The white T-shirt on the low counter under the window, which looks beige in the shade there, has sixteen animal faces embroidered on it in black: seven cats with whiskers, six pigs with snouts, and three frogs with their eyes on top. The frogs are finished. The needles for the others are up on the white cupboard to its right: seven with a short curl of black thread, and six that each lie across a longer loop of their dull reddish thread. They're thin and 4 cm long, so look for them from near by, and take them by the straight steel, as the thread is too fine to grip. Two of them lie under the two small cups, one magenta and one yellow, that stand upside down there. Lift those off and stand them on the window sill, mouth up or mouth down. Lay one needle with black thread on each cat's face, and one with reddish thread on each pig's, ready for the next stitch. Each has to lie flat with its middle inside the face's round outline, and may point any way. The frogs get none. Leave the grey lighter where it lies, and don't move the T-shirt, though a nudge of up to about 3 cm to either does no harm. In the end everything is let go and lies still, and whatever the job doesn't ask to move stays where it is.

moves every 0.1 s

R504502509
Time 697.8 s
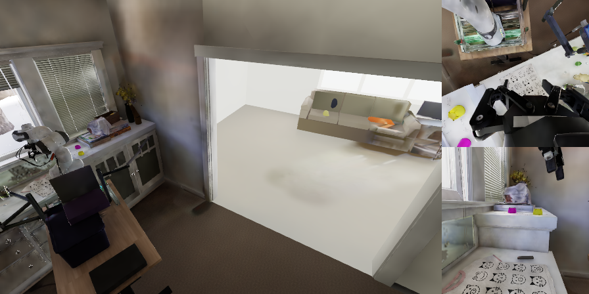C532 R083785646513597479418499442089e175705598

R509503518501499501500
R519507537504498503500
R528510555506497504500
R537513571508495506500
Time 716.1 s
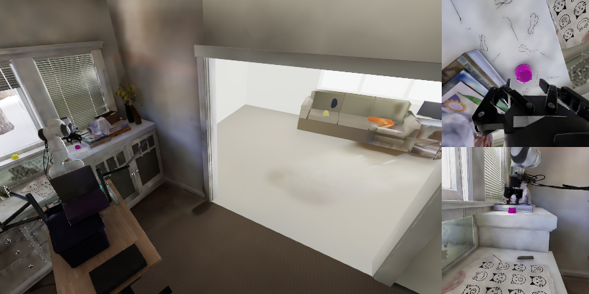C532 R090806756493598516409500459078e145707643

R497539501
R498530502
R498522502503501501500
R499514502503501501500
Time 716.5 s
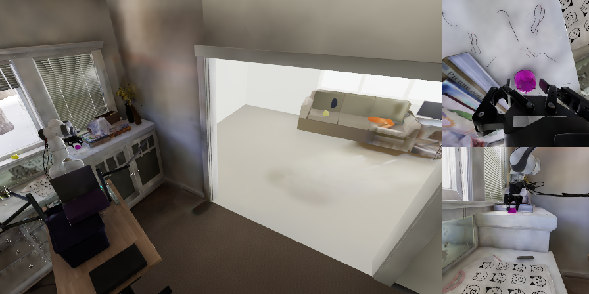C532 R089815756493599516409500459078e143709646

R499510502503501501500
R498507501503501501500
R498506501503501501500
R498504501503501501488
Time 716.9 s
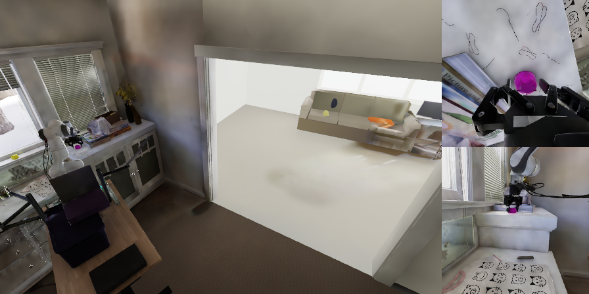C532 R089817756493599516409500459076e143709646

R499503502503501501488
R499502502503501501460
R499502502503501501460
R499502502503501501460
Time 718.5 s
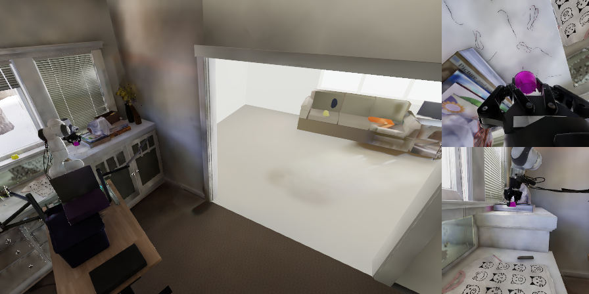C532 R088806757490598520409499460056e146707642

R503490497498500498490
R503493497498500498490
R503494497498500498490
R503494497498499497490
R503494497498499497490
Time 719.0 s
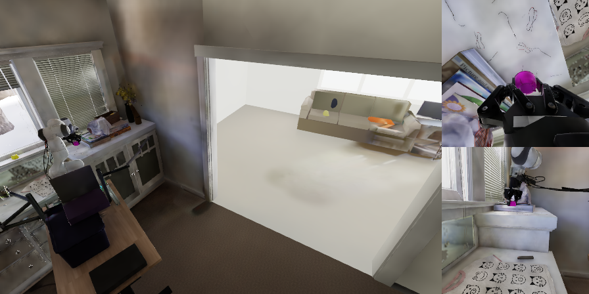C532 R088805757491598519409499460056e146707642

R502494498
R501495499
R501497499
hold
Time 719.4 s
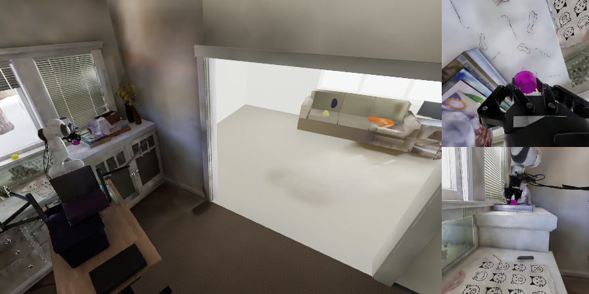C532 R089804756492598518409500459056e146707642

hold
hold
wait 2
R494497494
R488493487500498501490
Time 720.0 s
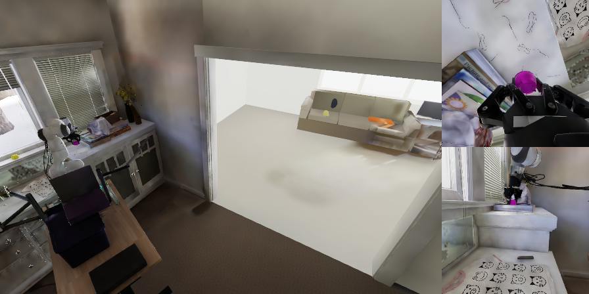C532 R089804756493598518409501459056e146707642

R476485473500495501490
R467477461500493501490
R456472446500489500490
R449470435500486500490
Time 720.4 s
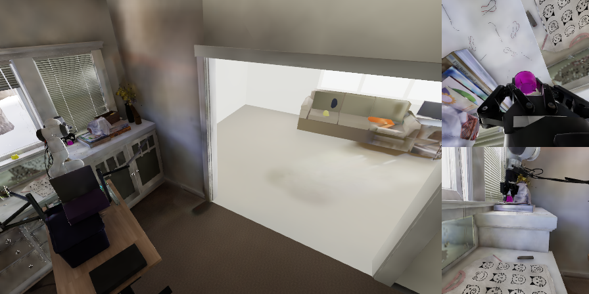C532 R077797746491598517412500452056e147705637

R445475429500482500490
R444481427500481500490
R445488427500479500490
R445492429500479500490
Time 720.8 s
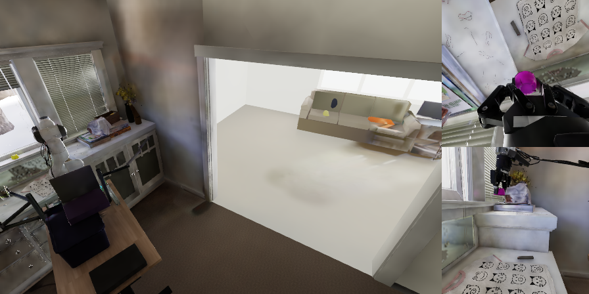C532 R059790723488598515423500436056e149703629

R445495430500478500490
R444495431500478500490
R443495431500479501490
R443494431500480501490
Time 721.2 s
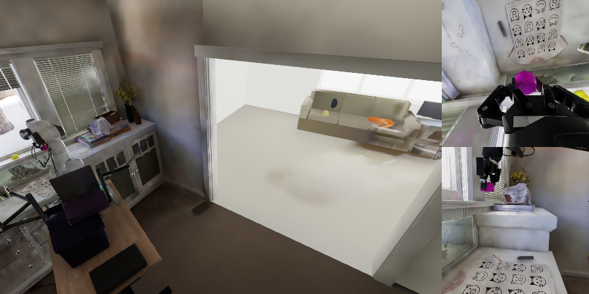C532 R042788701485598513437501422056e148703625

R440494439500483501490
R437493446499486501490
R431496470499492500490
R425501492499496500490
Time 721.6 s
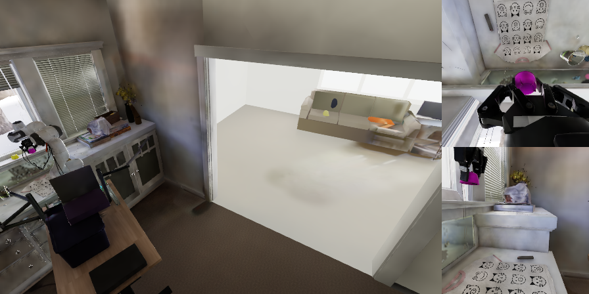C532 R025785683483598512448501415056e143704625

R421508519
R419513537
R428521541
R437527538
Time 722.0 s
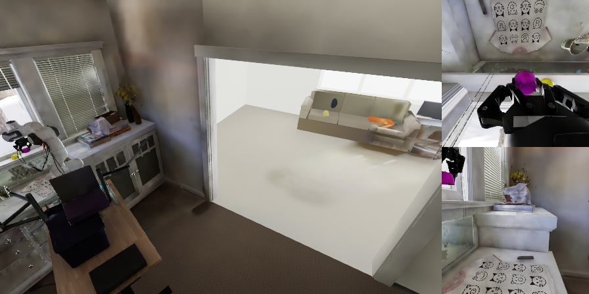C532 R009786688483598512449502414056e130709633

R453531527
R466531517
R478525509
R484519505
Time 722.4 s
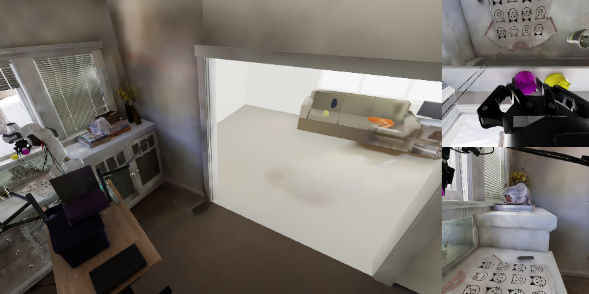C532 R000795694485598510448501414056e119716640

R488513503
R489510503
R489507503
R489506504
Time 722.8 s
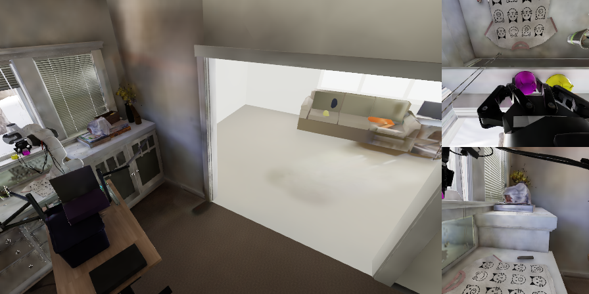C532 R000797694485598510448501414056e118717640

R489506504
R489506504
R489506504
R489505504
R491505503
R493504502
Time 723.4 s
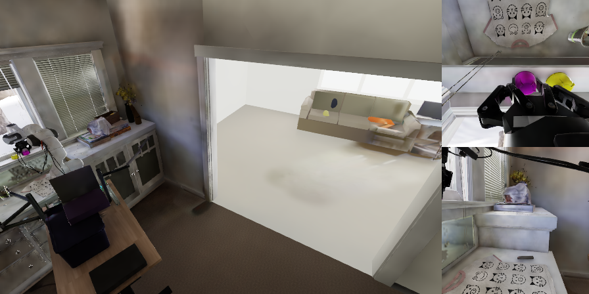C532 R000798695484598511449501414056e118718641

R496504501
R498504501
R499504500
R500504500
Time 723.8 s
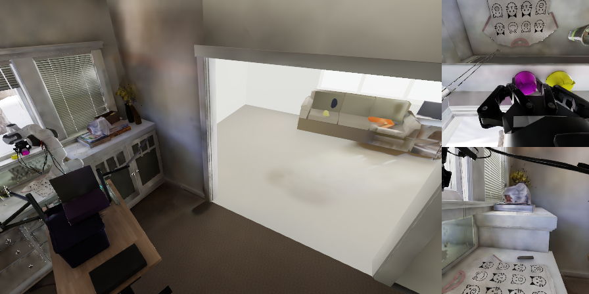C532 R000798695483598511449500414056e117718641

R500504500
R500504500
R500504500
R500504500
R500504500
R500504500
R500504500
R500503500499500500522
R500503500499500500522
R500503500499500500522
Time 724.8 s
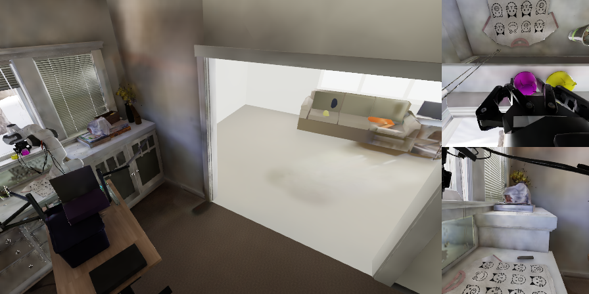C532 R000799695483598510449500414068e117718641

R501500500500500500514
R501496499500500500505
R502494498
R503484498
R504474497
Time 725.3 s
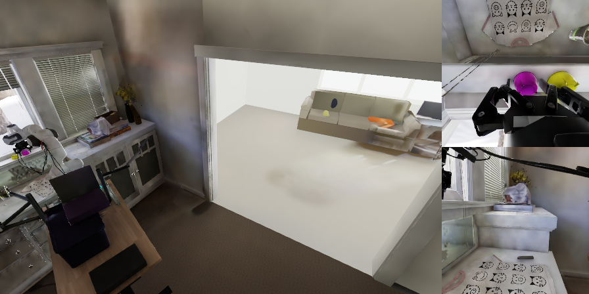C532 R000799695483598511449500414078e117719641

R511461494
R520451490
R539456480
R554464471
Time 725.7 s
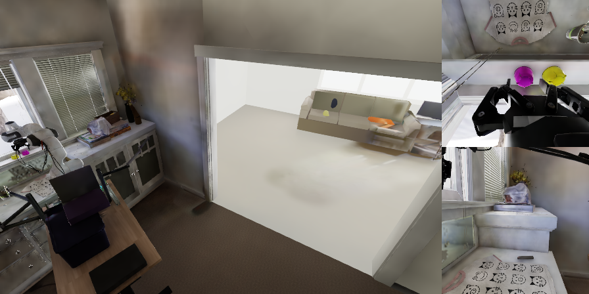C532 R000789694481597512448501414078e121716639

R574479462498500498500
R591491456497500498500
R596500469
R594505483
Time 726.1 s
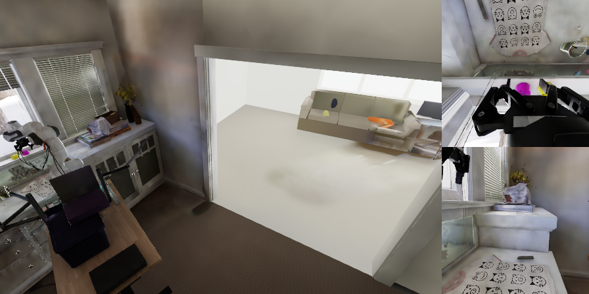C532 R016786687484598510448501415078e134707631

R584512513501490499490
R574518535501481498490
R562523556502468495481
R552525568503458494488
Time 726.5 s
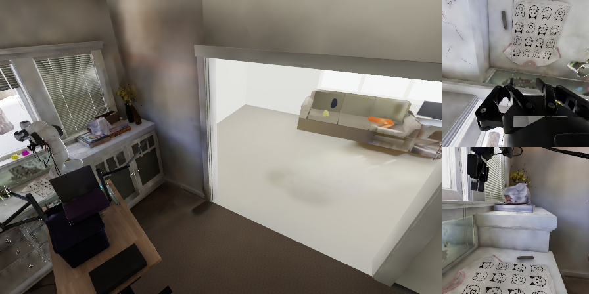C532 R036791699486599510466505406060e143704628

R544526574503450492479
R537526576503445492488
R531524576503444492477
R527523577503446492488
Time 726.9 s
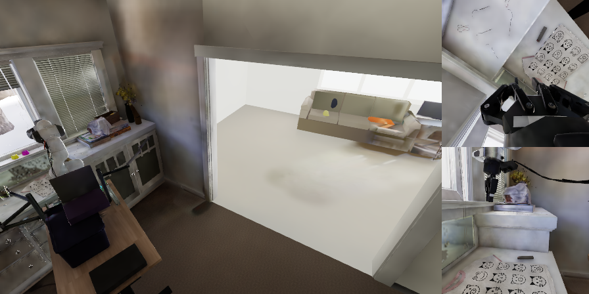C532 R049800723491599509519511402038e140707637

R522518568502455493481
R519515559501464495491
R513509544501475496490
R509504531500483497500
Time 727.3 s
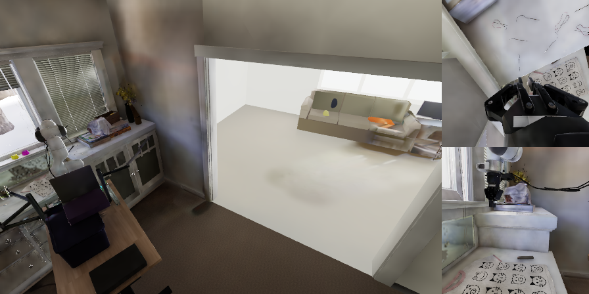C532 R054807741493599509551511415022e135712646

R506499520500489498500
R505496512499493499500
R505494506499495499500
R505493503499497499500
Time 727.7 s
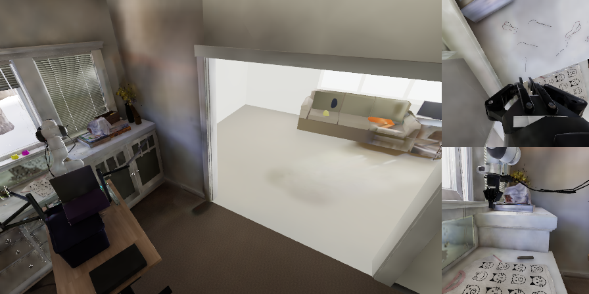C532 R054808745493599510557512419021e133713649

R505493500
R505493499
R506493499
R506493499
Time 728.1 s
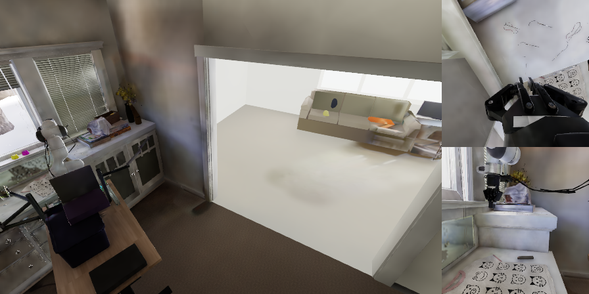C532 R054807746494599510558512419021e133713649

R505494499
R504495499
R502497498
R501498497
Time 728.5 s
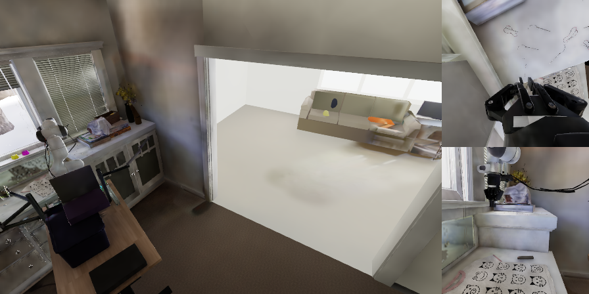C532 R056806746494599509558510419021e133713649

R500499497
R500499497
R500499498
R501499498
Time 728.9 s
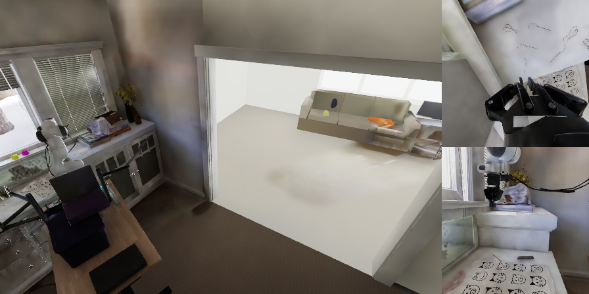C532 R055806746494599509559510420021e134713649

R501499498
hold
hold
R501501499
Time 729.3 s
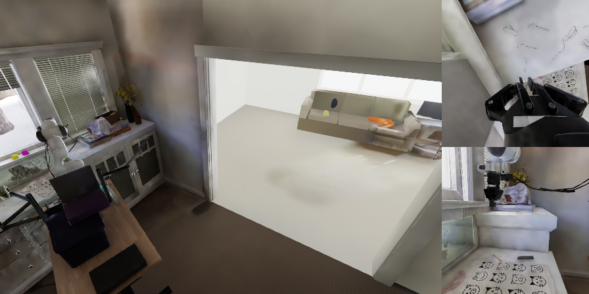C532 R055806746494599509558510420021e134713649

R501502499
R501502499
hold
hold
hold
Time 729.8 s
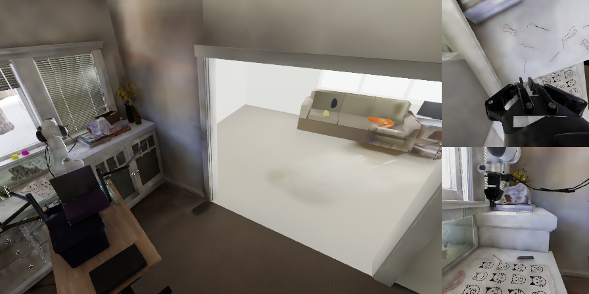C532 R056806745494600508558510419021e134713649

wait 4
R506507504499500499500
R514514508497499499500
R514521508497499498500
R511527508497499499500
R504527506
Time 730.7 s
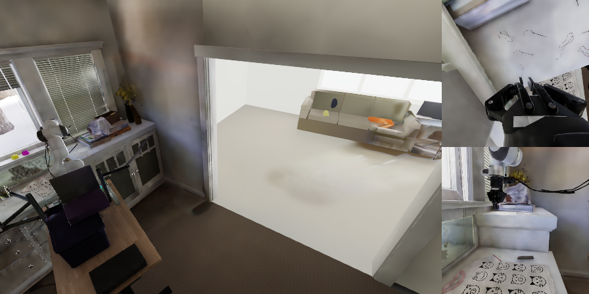C532 R061810746497600506558507419021e134714650

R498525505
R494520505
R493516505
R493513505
